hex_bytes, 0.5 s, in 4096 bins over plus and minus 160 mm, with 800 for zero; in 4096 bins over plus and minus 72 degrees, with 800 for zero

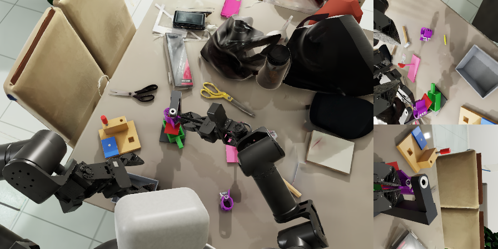R -6 1028 502, -76 45 47, 53 -1 85, 4. L -98 870 251, 51 80 31, -45 -6 89, 64. Camera 1164, 1 91 42, 100 -1 0

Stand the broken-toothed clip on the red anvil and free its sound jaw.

7F37DF7ED6B67FA89CFFF8008008008008008004B8
